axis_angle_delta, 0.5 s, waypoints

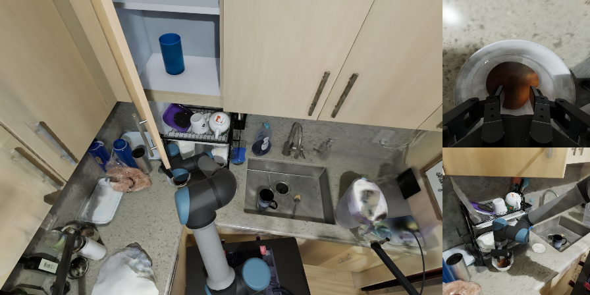R 530 436 55, 1 1 -100, 64 77 2, 38. Camera -156 133 1300, 60 4 -80, 6 -100 0

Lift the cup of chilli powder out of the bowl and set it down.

position: -0.3 -0.1 -0.8; rotation: -0.78 0.62 0.09 0.1; gripper: 7.8
